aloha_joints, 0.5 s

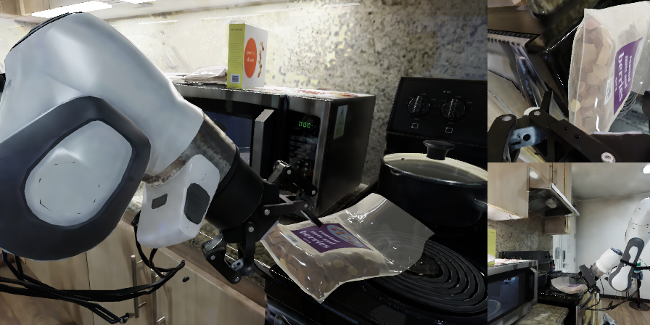R joints -2 17 -25 -137 -27 201 117, 620 -230 115, 67 -24 -70, 66 -22 71, 88. Camera 333 -433 336, 65 70 -29, 74 -67 5
[-0.028, 0.298, -0.443, -2.383, -0.468, 3.516, 2.040, 1.00]

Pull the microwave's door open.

[0.066, 0.066, -0.409, -2.270, -0.114, 2.883, 1.526, 1.00]
